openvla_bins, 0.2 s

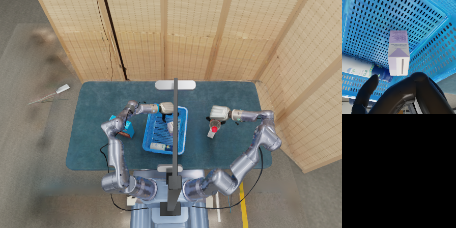R 264 45 1239, -8 73 68, -96 -25 15, 55, tips -36 86 119, -50 132 130, -45 78 79, -57 79 65, -69 78 49. L -5 35 1388, 19 82 54, 92 -34 20, 68, tips 18 83 128, 34 139 138, 36 77 86, 48 79 70, 62 79 57. Camera 1372, 2 -48 -88

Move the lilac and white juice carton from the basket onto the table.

128 128 128 128 128 128 22 128 128 128 128 128 128 128 128 128 128 128 128 128 128 128 128 129 128 127 128 128 188 128 128 128 128 128 128 128 128 128 128 128 128 128 128 128
